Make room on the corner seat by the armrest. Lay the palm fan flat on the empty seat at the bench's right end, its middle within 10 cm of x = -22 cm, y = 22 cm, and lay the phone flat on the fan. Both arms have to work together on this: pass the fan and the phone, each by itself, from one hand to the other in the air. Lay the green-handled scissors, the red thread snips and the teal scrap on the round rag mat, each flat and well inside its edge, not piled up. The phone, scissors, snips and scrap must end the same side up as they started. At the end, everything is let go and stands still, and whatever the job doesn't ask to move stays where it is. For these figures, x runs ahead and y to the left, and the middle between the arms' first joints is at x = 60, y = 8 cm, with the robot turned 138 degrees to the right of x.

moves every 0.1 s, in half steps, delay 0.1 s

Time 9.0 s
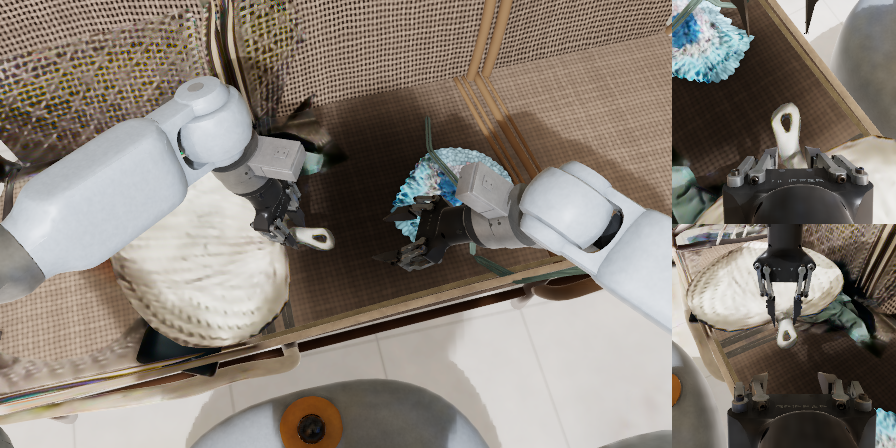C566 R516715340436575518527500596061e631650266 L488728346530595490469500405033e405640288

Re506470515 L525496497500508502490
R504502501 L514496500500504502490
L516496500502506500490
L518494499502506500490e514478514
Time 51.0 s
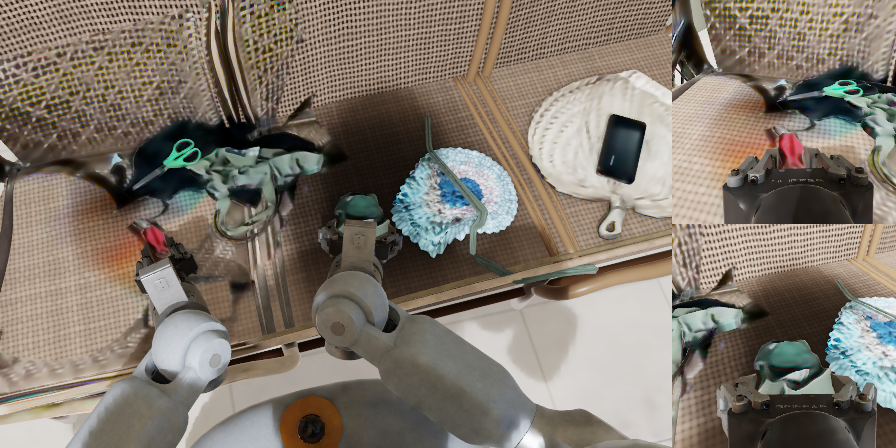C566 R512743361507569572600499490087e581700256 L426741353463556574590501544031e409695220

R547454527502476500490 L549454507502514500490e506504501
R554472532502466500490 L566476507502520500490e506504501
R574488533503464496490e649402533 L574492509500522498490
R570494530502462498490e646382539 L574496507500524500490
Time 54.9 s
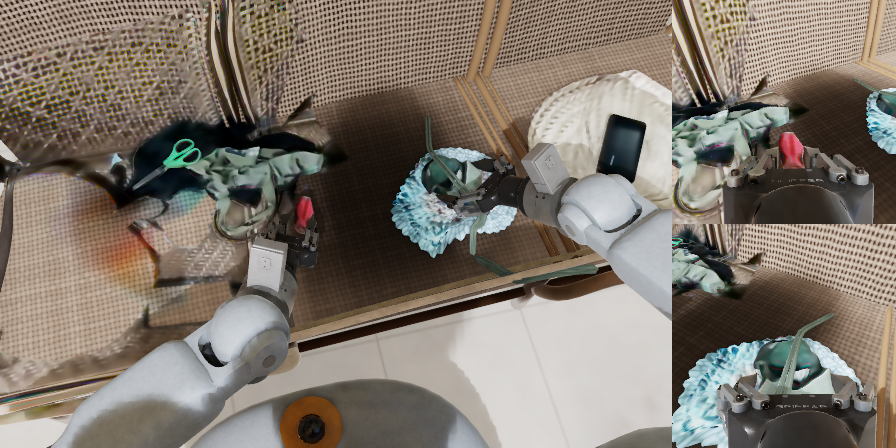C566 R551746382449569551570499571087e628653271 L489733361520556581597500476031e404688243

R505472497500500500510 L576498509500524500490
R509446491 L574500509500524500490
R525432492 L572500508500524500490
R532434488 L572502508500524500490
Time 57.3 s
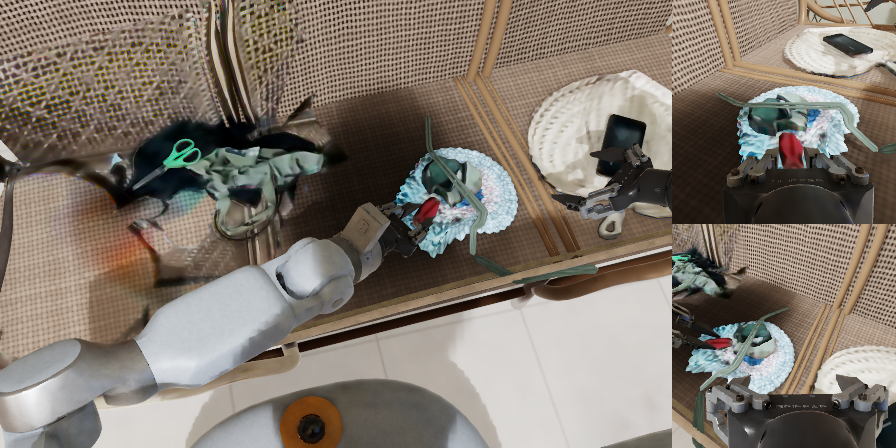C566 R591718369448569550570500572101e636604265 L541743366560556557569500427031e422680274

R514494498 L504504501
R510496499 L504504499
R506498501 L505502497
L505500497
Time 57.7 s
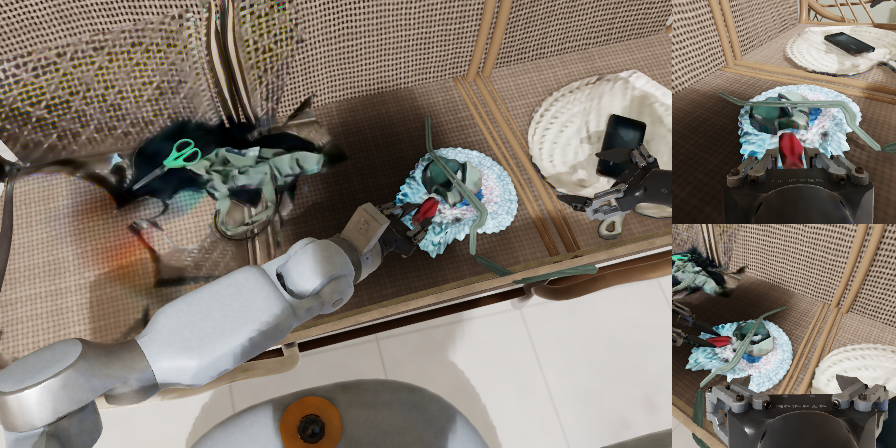C566 R593717369448569550570500572101e636602265 L540744366560556557569500428031e422680274

L505500497
L505500497
L504500499
hold
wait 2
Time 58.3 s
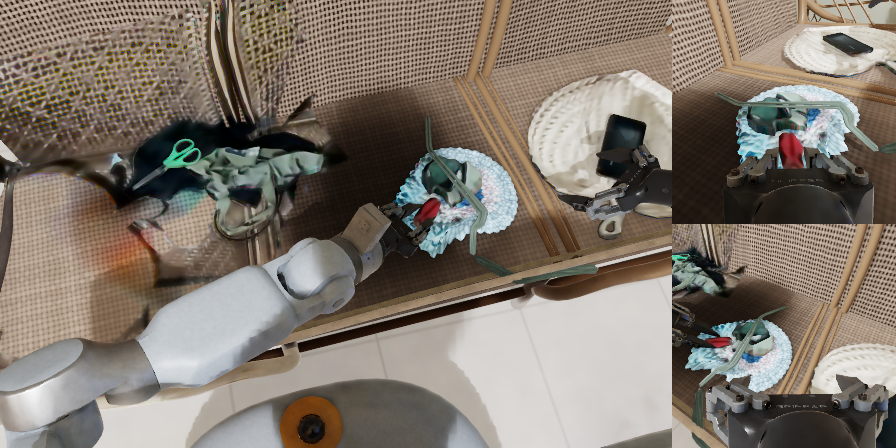C566 R593717369448569550570500572101e636602265 L541744366560556557569500427031e422680274

hold
L500500500500502500514
L500500500500502500508
L498500502500500500506
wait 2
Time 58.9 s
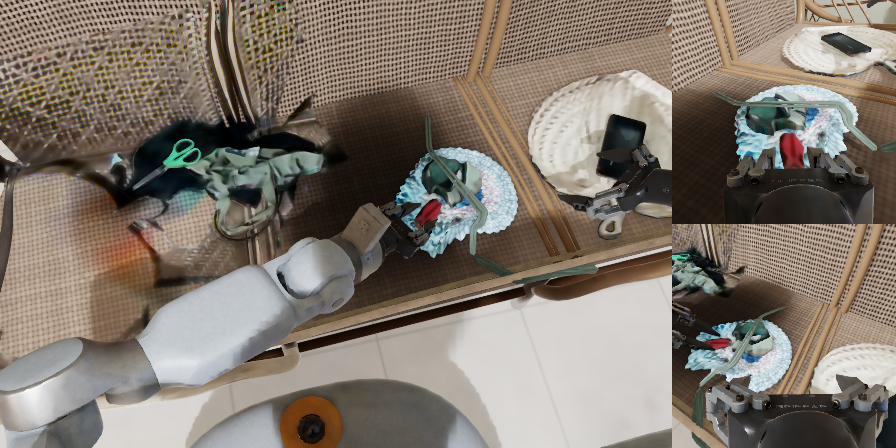C566 R593717369448569550570500572101e636602265 L541744366561556556568500427038e421679274

hold
L493474495
L487446490
L475432490
L469436491
L448464499500498502500
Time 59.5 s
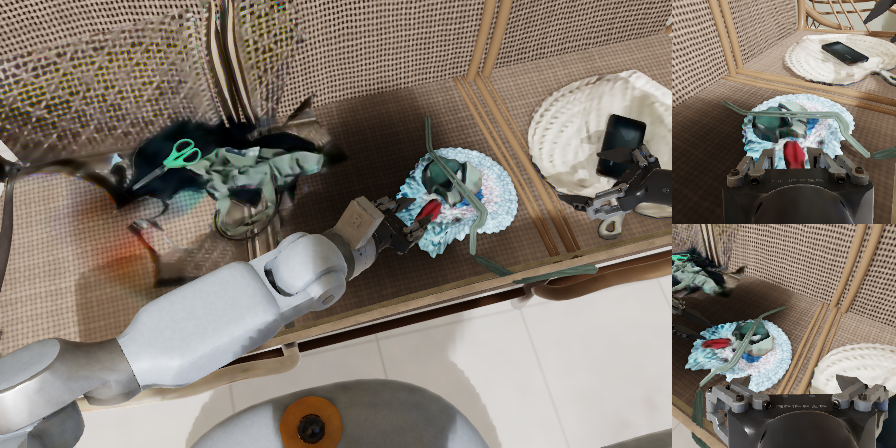C566 R593717369448569550570500572101e636602265 L537735364561556556568500427038e416677273

L439482503
L433494504500498502500
L430496506500496500500
L437494505
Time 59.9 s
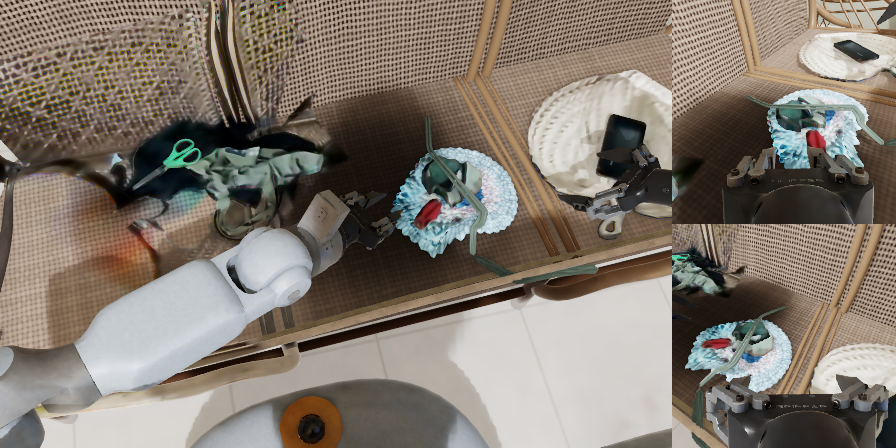C566 R593717369448569550570500572101e636602265 L524733365559557558570500428038e407674270

L435496505498498500500
L432496506498498502500
L434494507
L433496504500498502491
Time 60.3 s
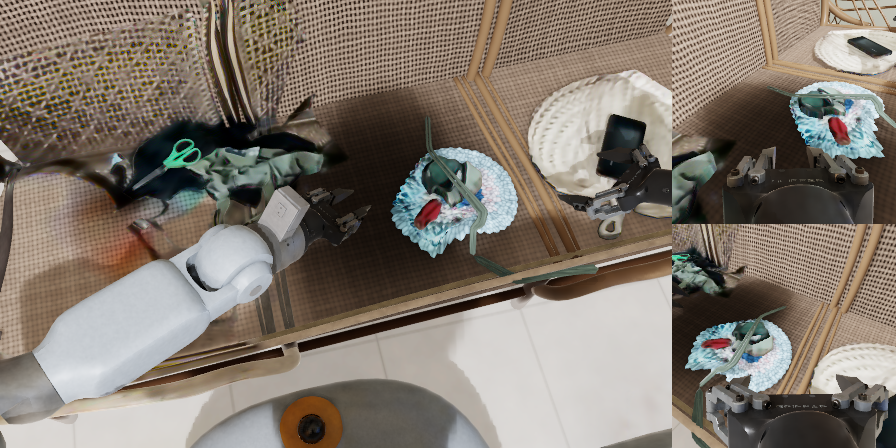C566 R593717369448569550570500572101e636602265 L510732366558558558571500430038e399670265

L432496506500496502491
L434494507498496500494
L434494507
L432496508500498502500
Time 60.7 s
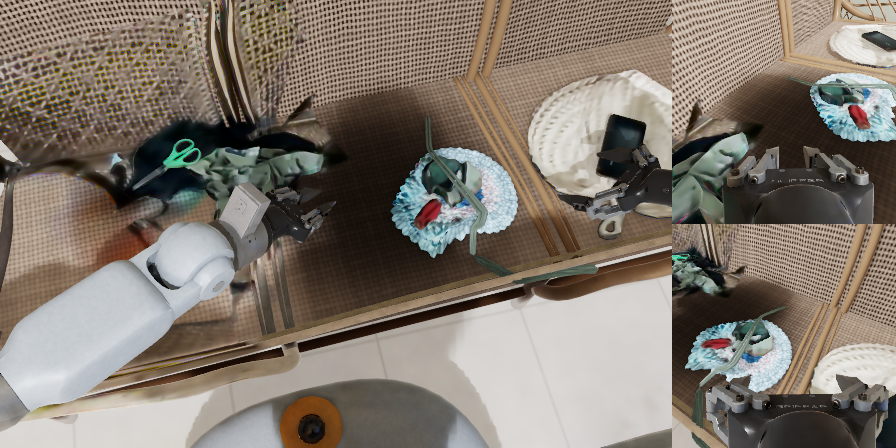C566 R593717369448569550570500572101e636602265 L497732367556559559573500431030e392666261

L430498508
L430498508500496502500
L426498510
L430498508498496500500
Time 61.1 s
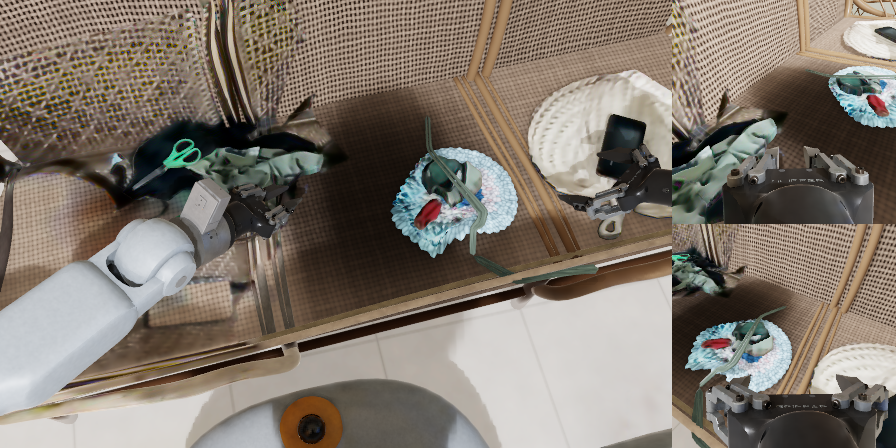C566 R593717369448569550570500572101e636602265 L483732369554559559574500433030e386662256

L428498510
L428498510498496502500
L426500510e486496474
L430498508e488498474
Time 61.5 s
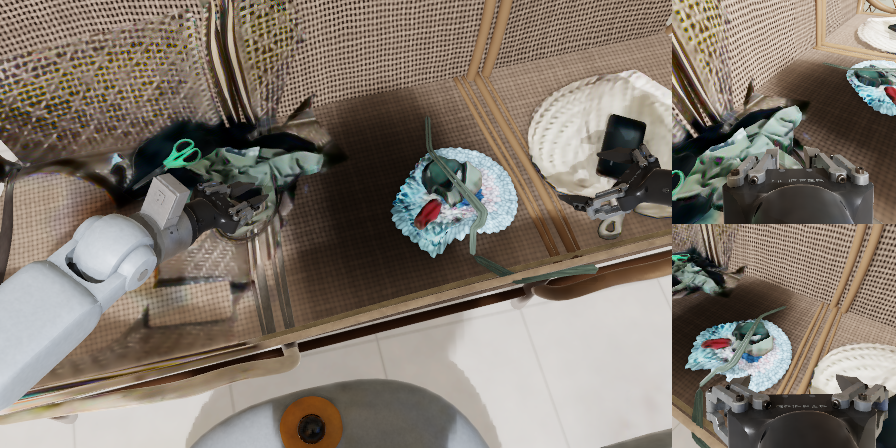C566 R593717369448569550570500572101e636602265 L469731370553560560575500434030e382658252

L426502508498496502500
L426502508
L428498510500496502500
L426500510
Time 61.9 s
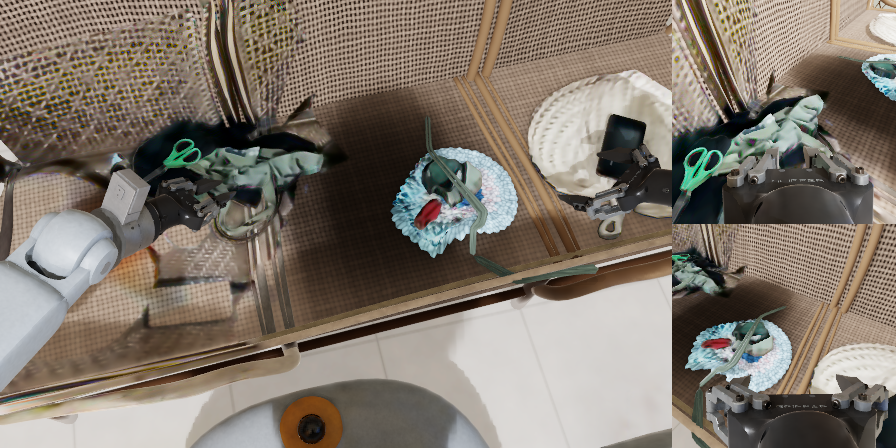C566 R593717369448569550570500572101e636602265 L455732372551561560576500435030e379657248

L428498510498496502500
L426500510e492498483
L426498510500496502500e494500483
L424502507498494500500
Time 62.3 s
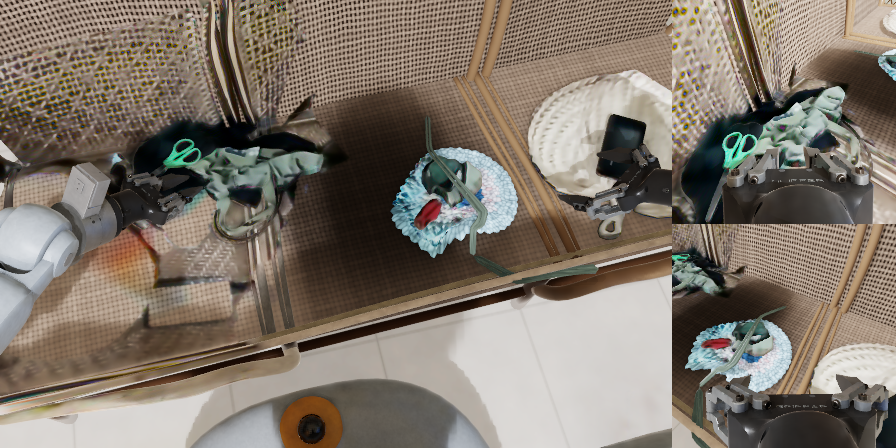C566 R593717369448569550570500572101e636602265 L441731373550562561577500437030e377655246

L426502506
L455500506
L459498506500496502500
L463498505
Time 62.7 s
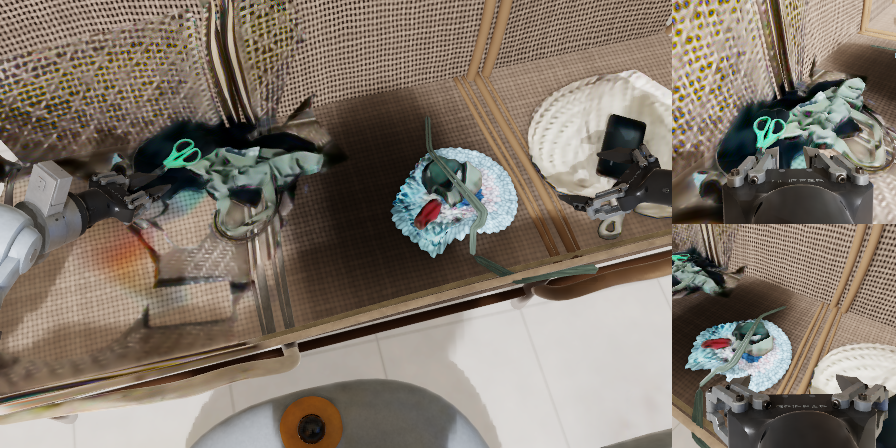C566 R593717369448569550570500572101e636602265 L429732374548563561579500438030e376653244

L455498506
L469500504
L477500503500498502500
L479500503
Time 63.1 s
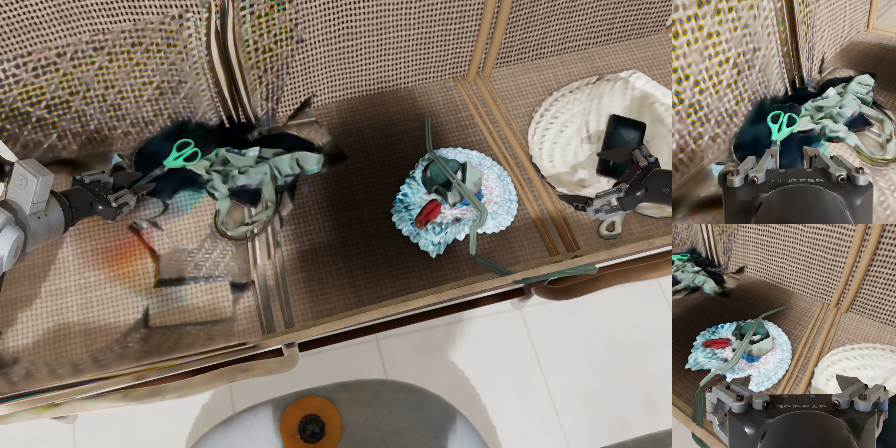C566 R593717369448569550570500572101e636602265 L423731375547563562579500439030e376653244

L475498503
L478500501
L484500502e503508496
L488500500498498500500e503508496
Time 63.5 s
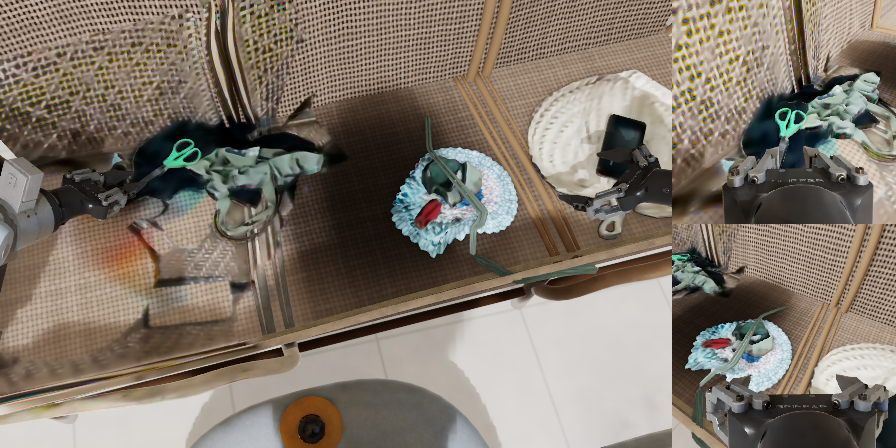C566 R593717369448569550570500572101e636602265 L419731376547563562580501439030e376652244

L490500501
L492502501
L490502501
L496500501
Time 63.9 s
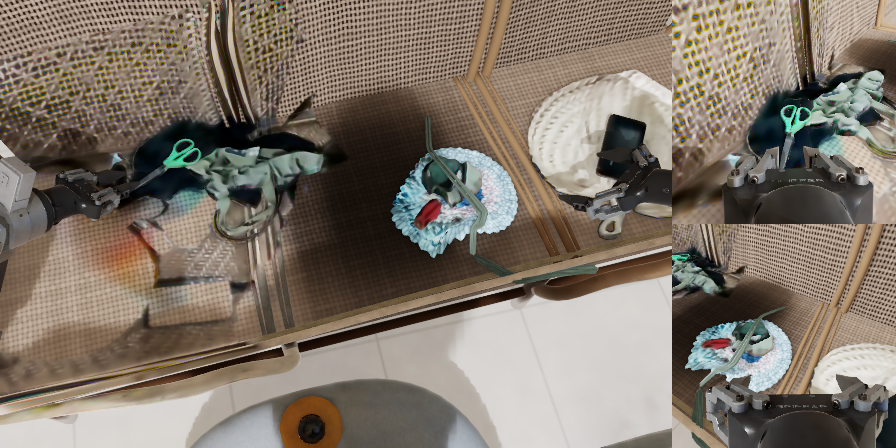C566 R593717369448569550570500572101e636602265 L416732376546564562580500440030e376653243

hold
hold
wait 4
L512518516
L520534527
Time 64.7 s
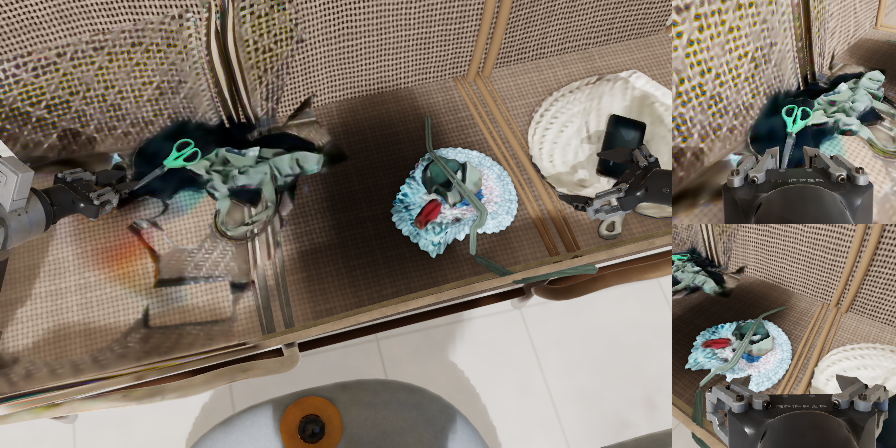C566 R593717369448569550570500572101e636602265 L416732376546564562580500440030e376653244

L519534523
L508530517
L506528517
L512526516
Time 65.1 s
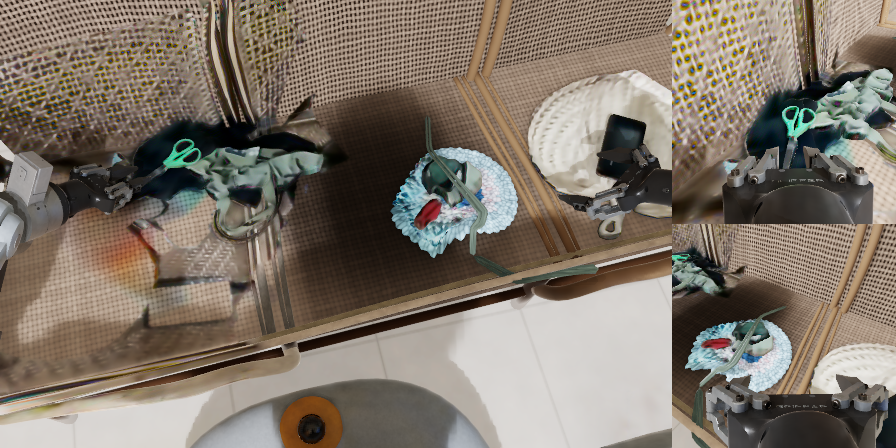C566 R593717369448569550570500572101e636602265 L420737381546564562580500440030e380657250

L508524511500502502500
L503520508
L501512504
L501508506
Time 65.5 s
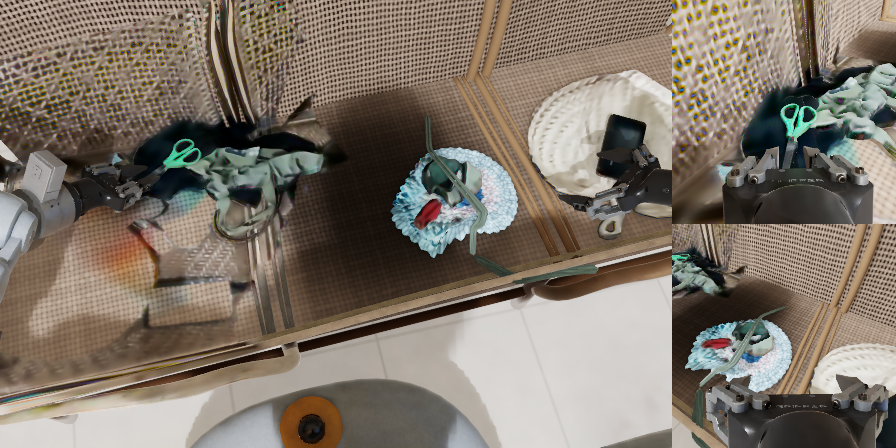C566 R593717369448569550570500572101e636602265 L422741384547564561579500439030e383659253

L503510507
L505510505
L505510505
L503512505
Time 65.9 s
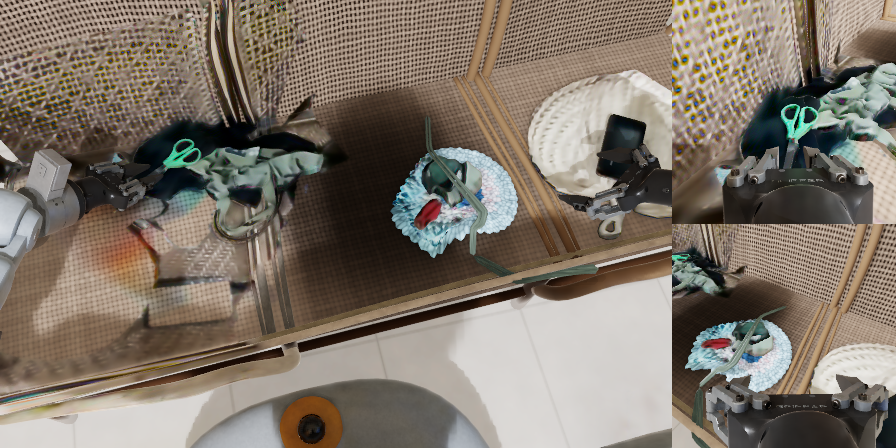C566 R593717369448569550570500572101e636602265 L423742385547564561579500439030e384659255

L504508503
L500506500498498500469
L498504500500498500469
L498502500500500500480
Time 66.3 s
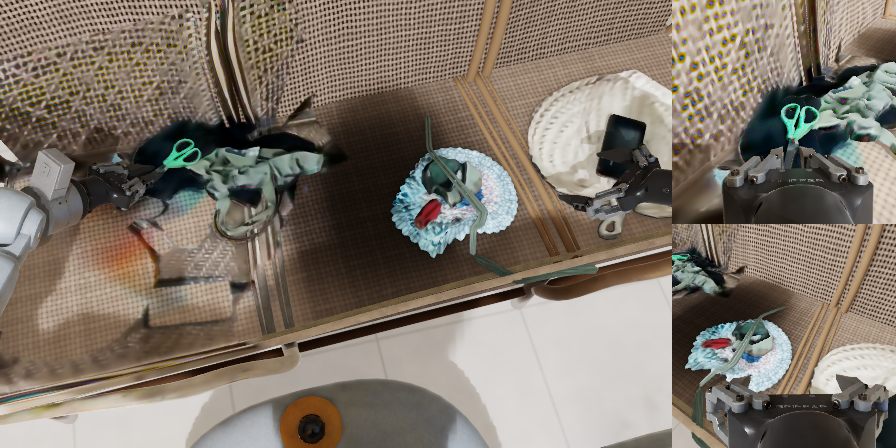C566 R593717369448569550570500572101e636602265 L423743386546564561580500439017e385660255

L500502498500500500486
L500502498500500500486
L500502498500500500486
hold
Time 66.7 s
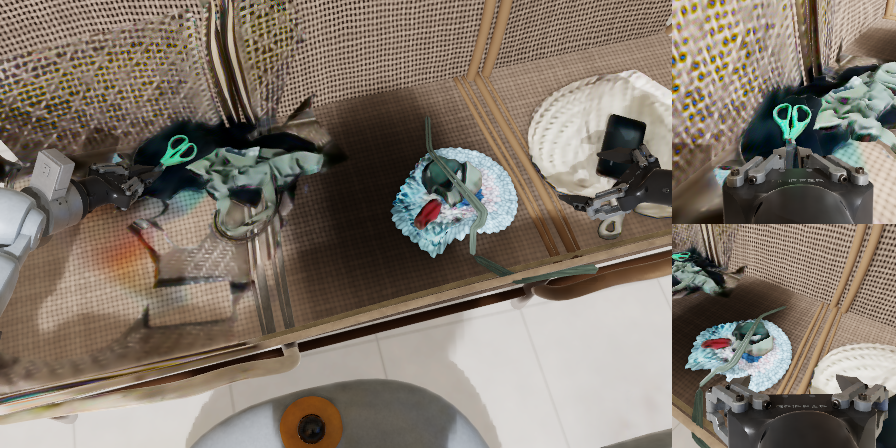C566 R593717369448569550570500572101e636602265 L423743386546564562580500440014e384660255

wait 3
L504472499
L510444497
L530436500
L553446499502504498490
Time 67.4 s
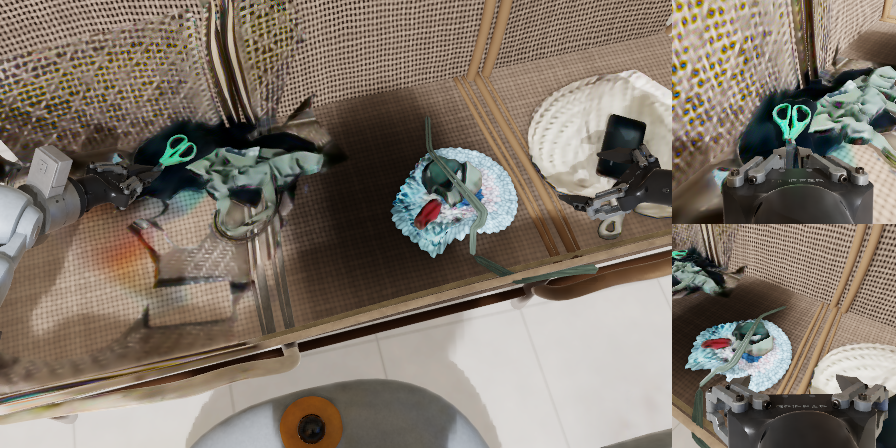C566 R593717369448569550570500572101e636602265 L424738384546565561580500440014e383658254

L574474492500508498490
L574486492502508500490
L576494491502508500490e512522500
L579498487500508500490e514526500
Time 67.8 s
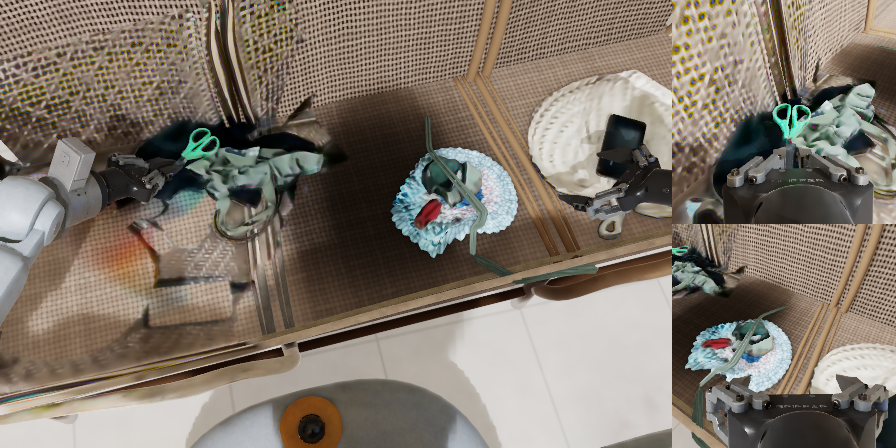C566 R593717369448569550570500572101e636602265 L437734383548564559577500437014e382658253

L576494491
L576492493502506498490
L578492489502508498490
L574496488500508500490
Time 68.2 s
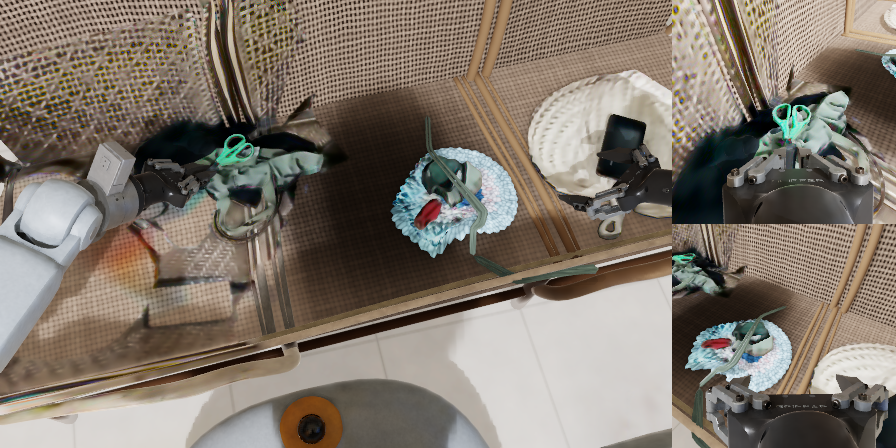C566 R593717369448569550570500572101e636602265 L451734380551564557575500434014e385662254

L576496489500506500490
L576496489500506500490
L577498487500508500490
L574496488500508500490
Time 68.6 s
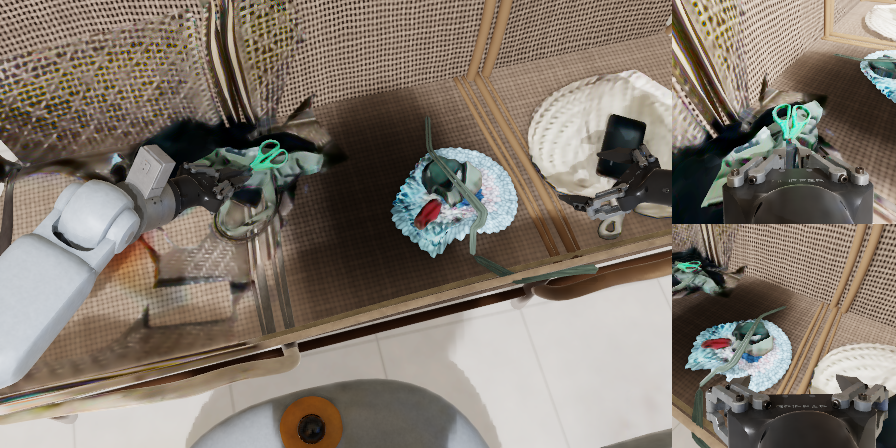C566 R593717369448569550570500572101e636602265 L466734378553564555572500430014e388664256

L574496488502506500490
L576496489502506498490
L577498485500508498490
L572498488500508500490
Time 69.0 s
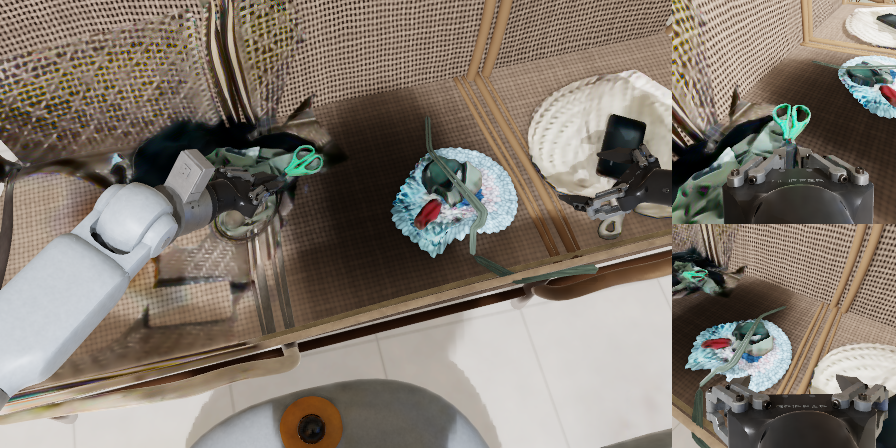C566 R593717369448569550570500572101e636602265 L480733375556564553569500427014e392667259

L572498488500506500490
L574496488500506500490
L577496487500506500490
L574496488502506500490
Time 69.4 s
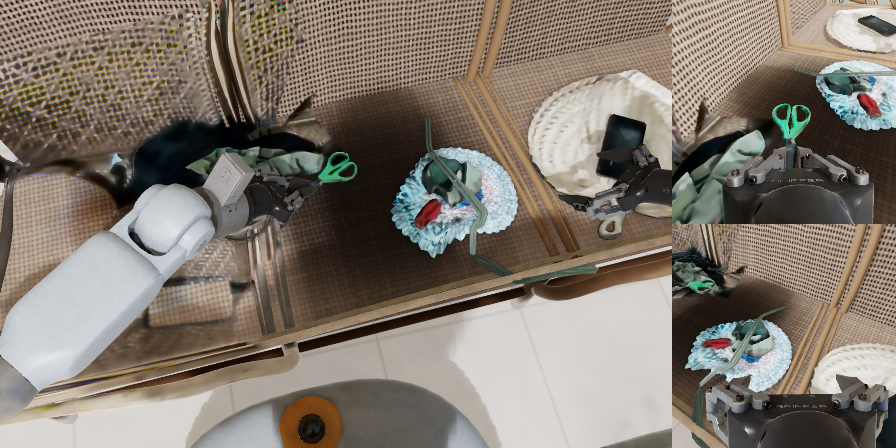C566 R593717369448569550570500572101e636602265 L494733373558564550565500424014e397670263

L574498488502508500490
L574500488500508500490e528498532
L572498490e527494534
L568496492502506500490
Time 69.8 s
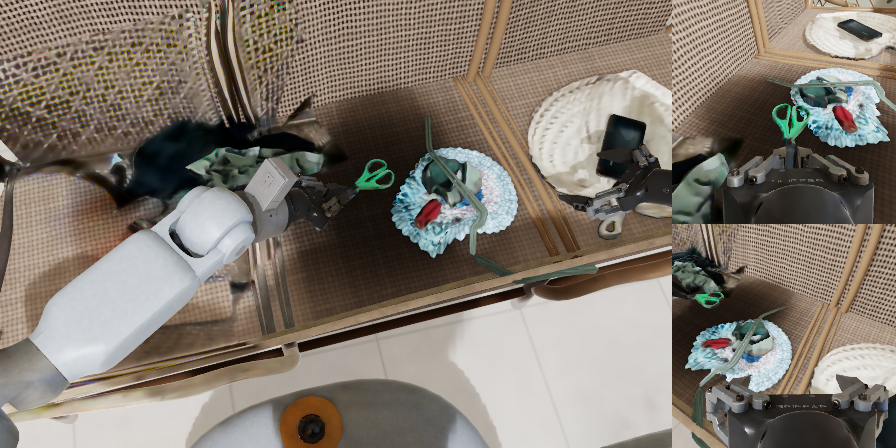C566 R593717369448569550570500572101e636602265 L509734370560564547562500421014e403672268

L570496490500508500490
L570498490500506500490
L570498494502506500490
L570500490500506500490e538494534
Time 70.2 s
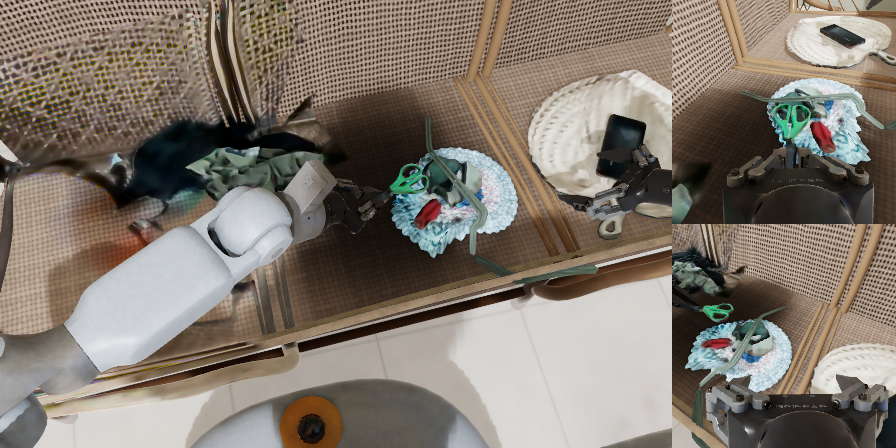C566 R593717369448569550570500572101e636602265 L524733367563564545558500419014e409672273

L568502490500506502490e537490536
L568498494502506502490
L570498494502506500490
L570500492500506500490
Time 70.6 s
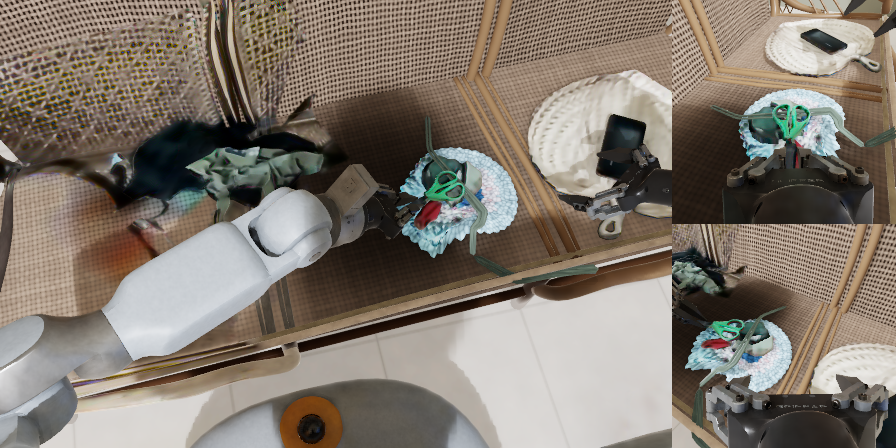C566 R593717369448569550570500572101e636602265 L538733365565564542554500416014e417672279

L566506491e544488531
L559510494500504502490e540486530
L536510499
L518518503
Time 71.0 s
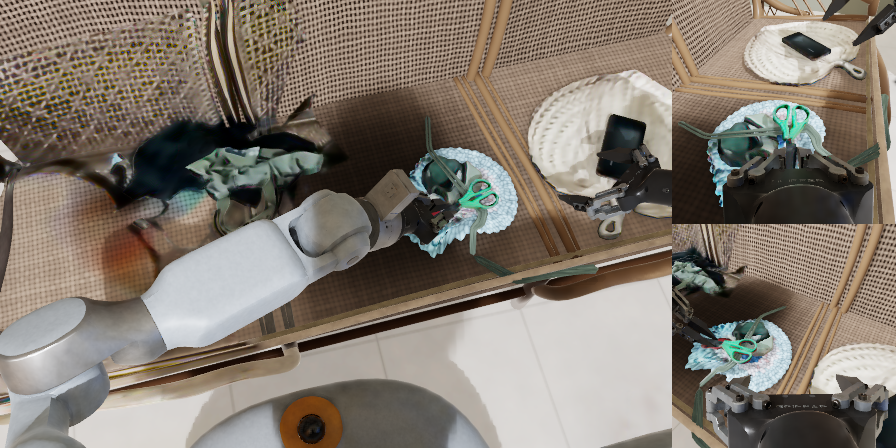C566 R593717369448569550570500572101e636602265 L551734362566564539551499414014e426671284

L508528503
L508532501e511492510
L508526501e508488513
L503518507
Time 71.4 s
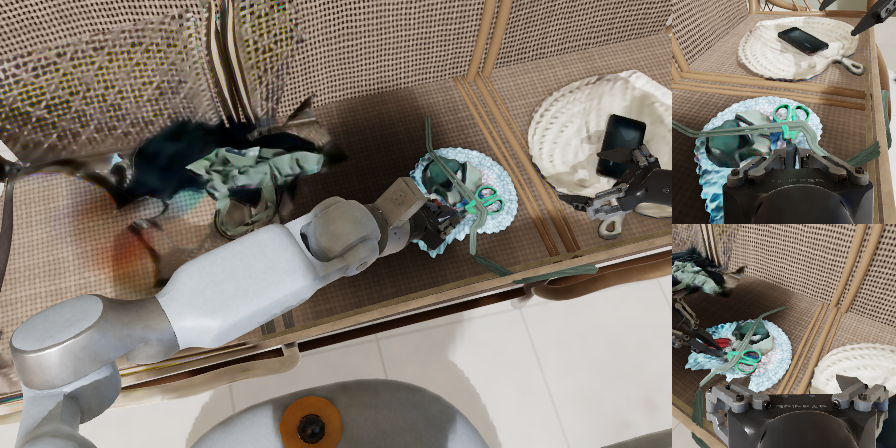C566 R593717369448569550570500572101e636602265 L554739362566564539551499414014e428672284

L501512506
L501508504
L499510504
L502510502
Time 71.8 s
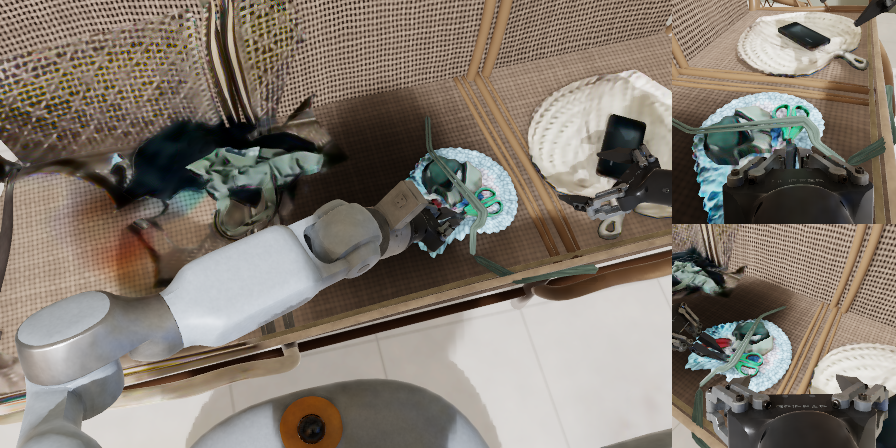C566 R593717369448569550570500572101e636602265 L554742362566564539551500414014e430671285

L500512502e503492507
L502512502e503490508
L499506506
L499500508
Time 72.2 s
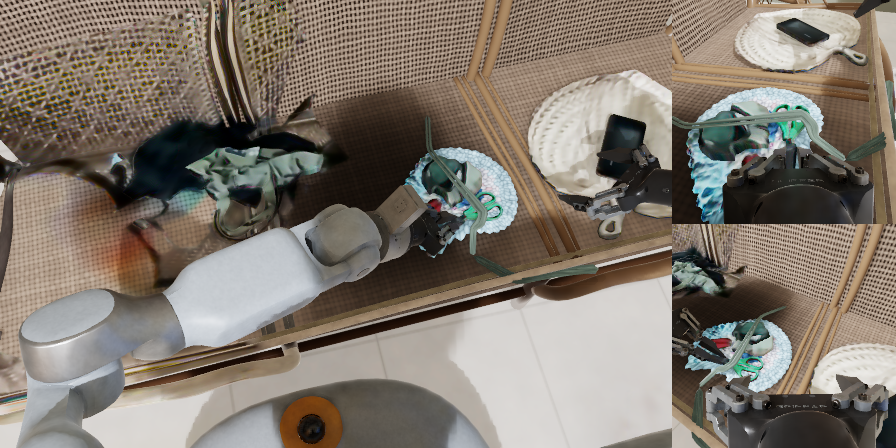C566 R593717369448569550570500572101e636602265 L554744361566564539551500414014e430670286

L497500506
L497498506
L497498506
L497498506
L497500504
hold
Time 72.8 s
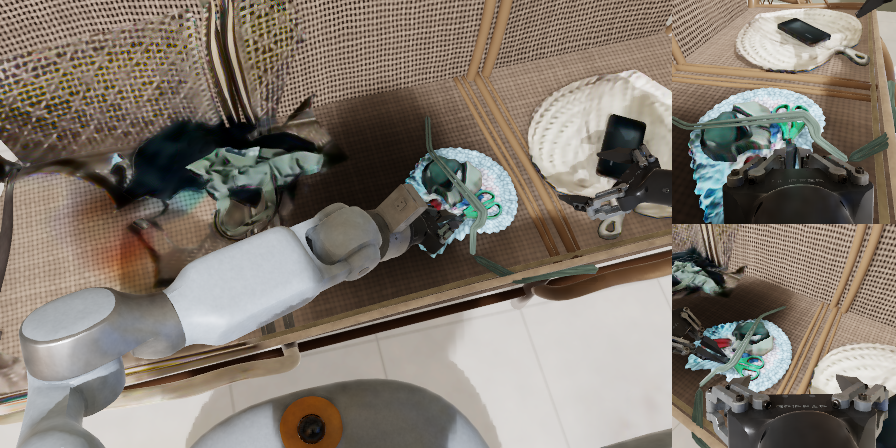C566 R593717369448569550570500572101e636602265 L554744362566564539551500414014e430670286

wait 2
L500500500500500500514
L500500500500500500508
L500500500500500500506
hold
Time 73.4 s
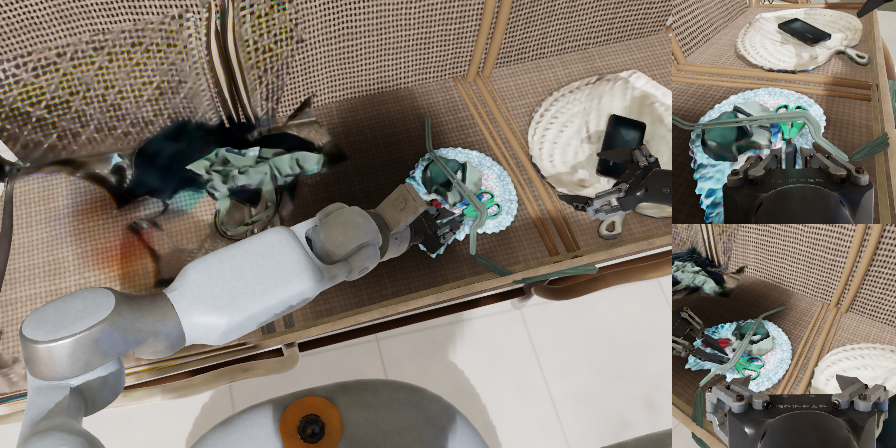C566 R593717369448569550570500572101e636602265 L554744362566564539551500414022e430670286

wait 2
L494476497
L489452494
L487436492
L486434488
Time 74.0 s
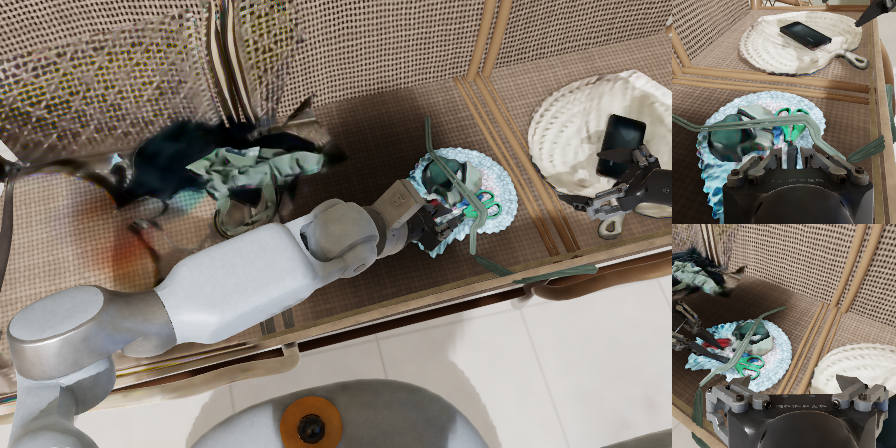C566 R593717369448569550570500572101e636602265 L552739362565565539552500414022e427668286

L479442481500502498540
L473446478502502498540
L467452475502502498540e450464499
L466454471500502498540e448456499
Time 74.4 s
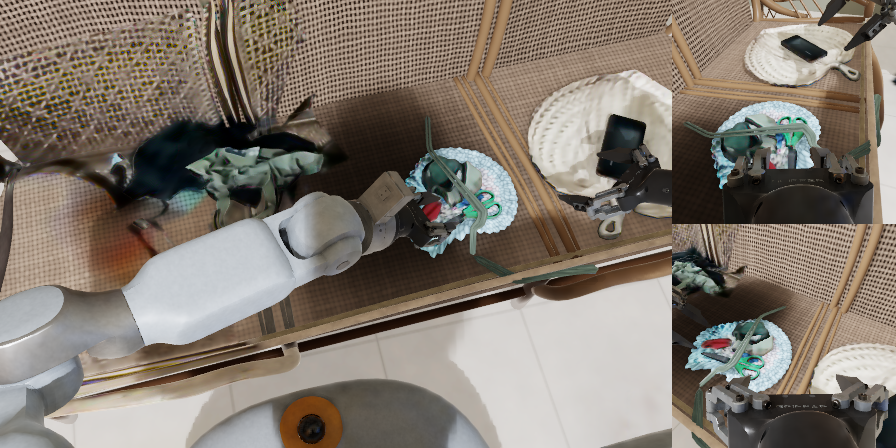C566 R593717369448569550570500572101e636602265 L546729359566564539552500414057e419665285

L462456472502502502539
L464458471500502500527
L483472479500502498511
L495486493e490484503
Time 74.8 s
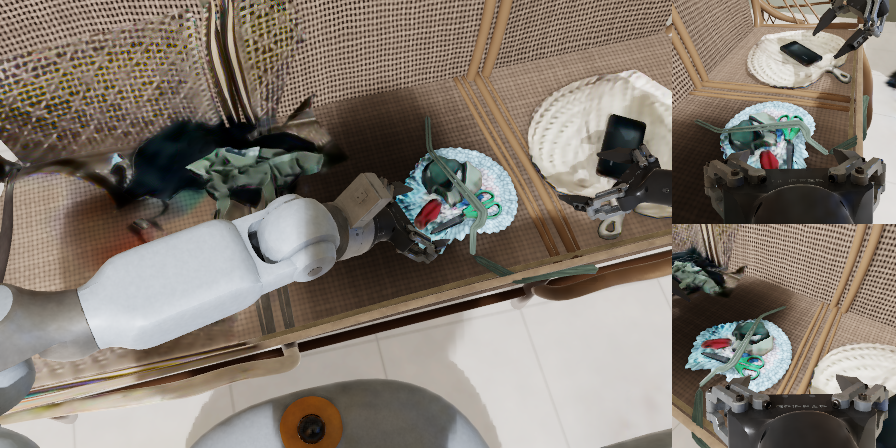C566 R593717369448569550570500572101e636602265 L539721354566564539551500414100e410658284

L503496494e499488506
hold
L503500496
L503500496
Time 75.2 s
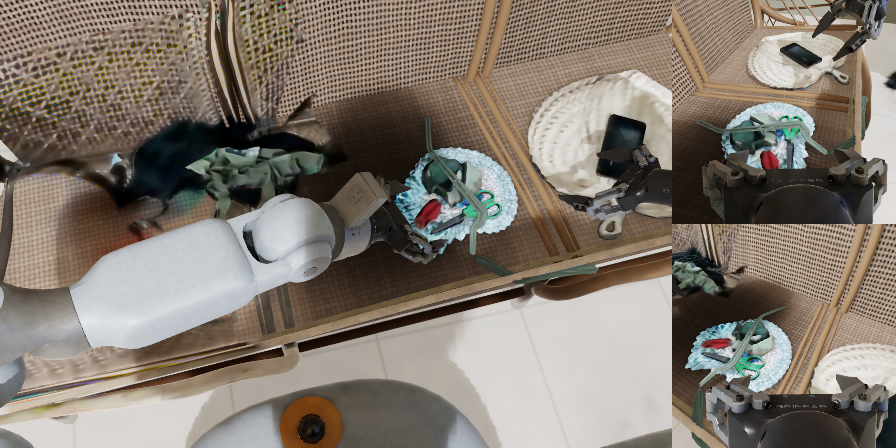C566 R593717369448569550570500572101e636602265 L539720354566564539551500414101e408657284

hold
hold
hold
hold
hold
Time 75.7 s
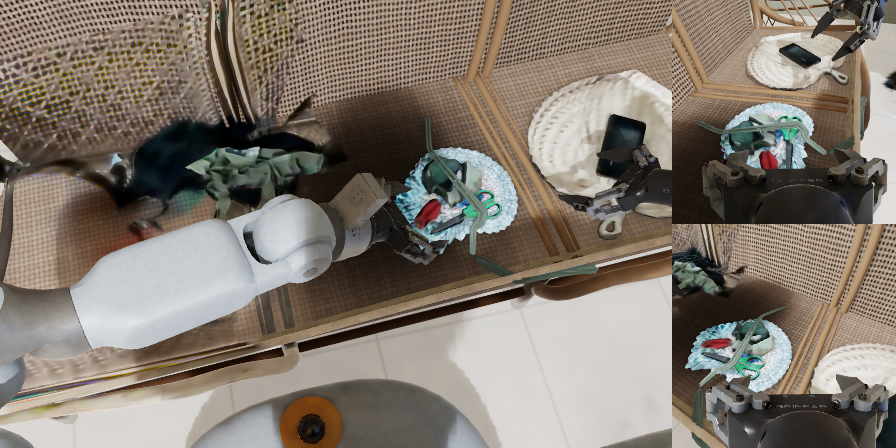C566 R593717369448569550570500572101e636602265 L539720353566564539551500414101e408657284

hold
hold
hold
hold
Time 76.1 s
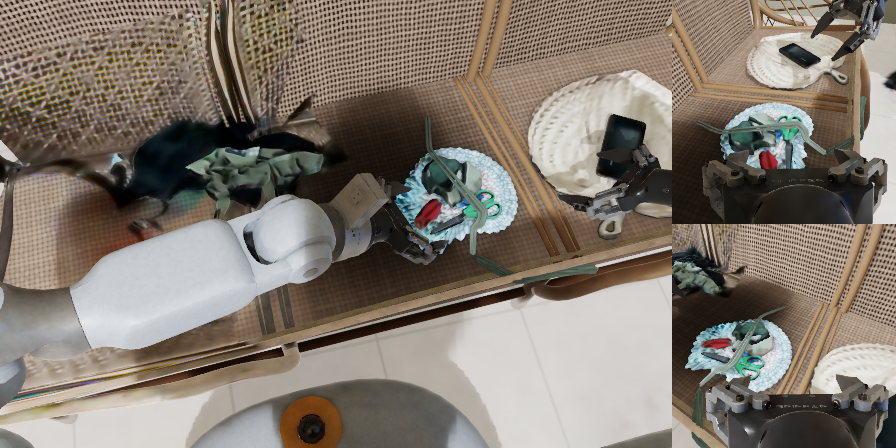C566 R593717369448569550570500572101e636602265 L539720353566564539551500414101e408657284

hold
hold
hold
hold
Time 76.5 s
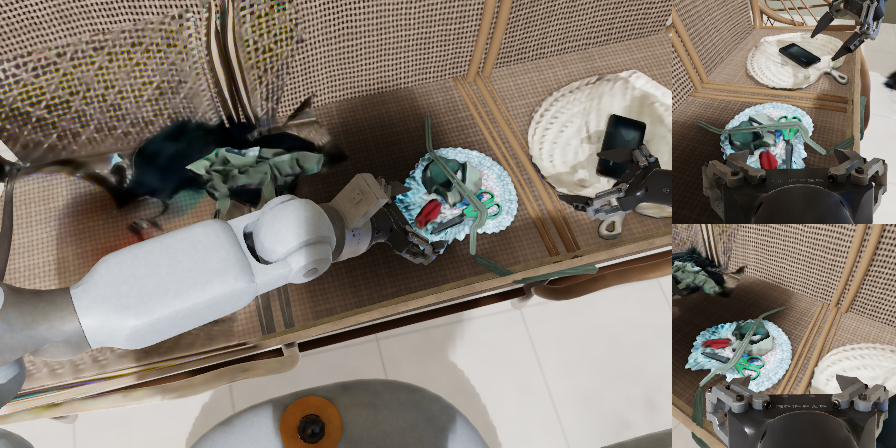C566 R593717369448569550570500572101e636602265 L539720353566564539551500414101e408657284

done
